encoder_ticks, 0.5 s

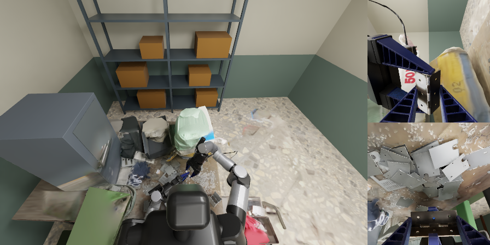R joints -80 -47 60 -69 -112 86 6, 391 -70 204, -24 39 -89, -85 -52 0, 58. L joints -1 6 -16 -104 89 38 -95, 389 -68 203, 53 -85 0, 0 0 -100, 30. Camera -60 0 1253, 69 -4 -72, -5 -100 1
1135,1513,2733,1263,778,3021,2118,58,2040,2114,1864,861,3064,2480,967,30

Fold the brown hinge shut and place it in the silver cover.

1135,1517,2733,1267,778,3023,2113,56,2040,2114,1863,861,3064,2481,967,0
